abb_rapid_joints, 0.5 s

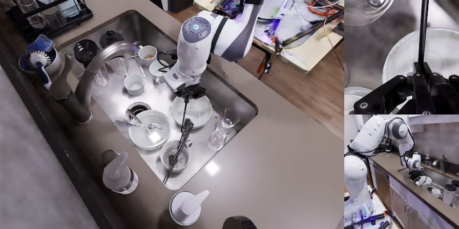R joints 3 43 5 -110 -12 151 -19, 592 85 -102, -4 -3 -100, -61 79 0, 7. Camera 903 339 536, -31 -34 -89, -74 67 0
MoveAbsJ [2.6,43.1,5.1,-110.1,-12.1,151.0,-19.2], vmax, fine, tool0;
g_MoveTo 7.0;

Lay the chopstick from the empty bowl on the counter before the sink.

MoveAbsJ [-8.2,17.5,14.4,-126.0,-9.9,142.6,-47.8], vmax, fine, tool0;
g_MoveTo 0.2;
